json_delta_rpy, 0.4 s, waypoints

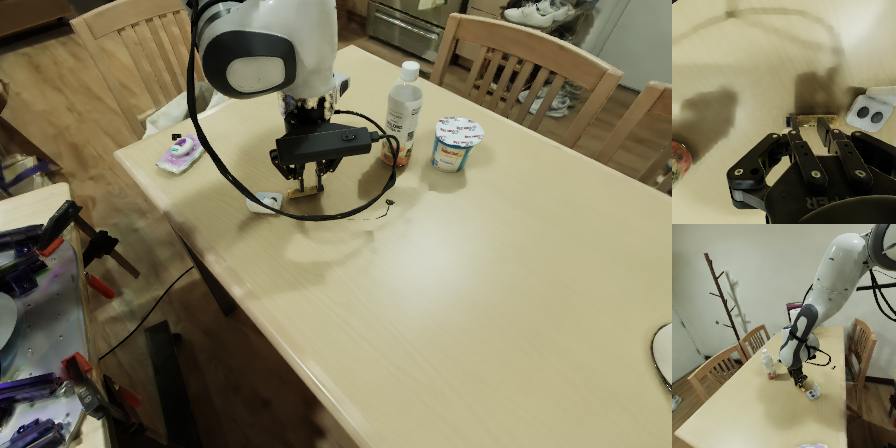R 562 31 27, -1 4 -100, -97 25 2, 29. Camera 359 -421 516, 31 54 -78, 87 -50 0

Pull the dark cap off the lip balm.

{"arm": {"position": {"x": -2.7, "y": -4.6, "z": -31.9}, "rotation": {"roll": -1.7, "pitch": -1.1, "yaw": 0.0}, "grip": 0.48}}
